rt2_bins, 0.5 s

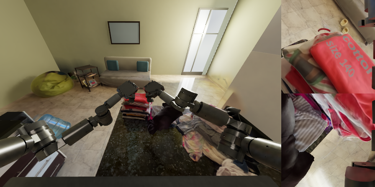R 635 -88 298, 27 -11 -96, -96 -3 -27, 43, tips -59 -65 138, -68 -114 135, -45 -133 135, -5 -90 64. L 643 74 301, 30 8 -95, 95 -17 28, 44, tips -59 84 128, -63 132 123, -41 159 128, -11 105 33. Base. Camera 50 1 724, 83 -1 -56, 0 -100 0

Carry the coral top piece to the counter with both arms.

0 128 128 128 128 128 128 162 128 128 128 128 128 128 128 128 128 128 128 128 128 128 128 128 128 128 165 128 128 128 128 128 128 128 128 128 128 128 128 130 148 124
